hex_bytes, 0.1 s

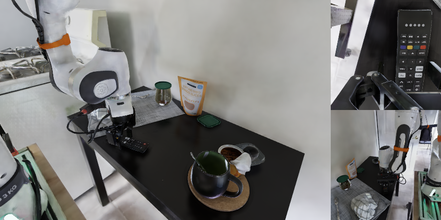R -153 461 504, -1 100 0, 41 0 91, 64. Camera 480, 1 53 85, 100 -1 0

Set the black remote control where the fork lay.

8008008008008008003C2
